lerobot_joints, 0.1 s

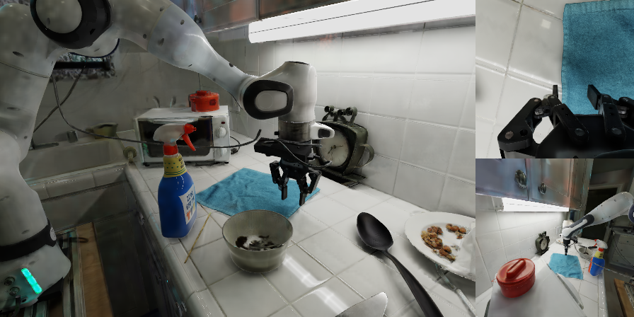R joints -3 31 -15 -97 7 126 -42, 644 -180 32, -3 -2 -100, -42 91 -1, 50. Camera 250 -689 399, 39 85 -36, 90 -43 -5
{"j1.pos": -2.5, "j2.pos": 30.7, "j3.pos": -14.7, "j4.pos": -97.3, "j5.pos": 6.6, "j6.pos": 125.8, "j7.pos": -42.3, "grip.pos": 58}

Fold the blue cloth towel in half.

{"j1.pos": -4.0, "j2.pos": 33.8, "j3.pos": -13.1, "j4.pos": -95.3, "j5.pos": 8.7, "j6.pos": 127.9, "j7.pos": -44.6, "grip.pos": 57}
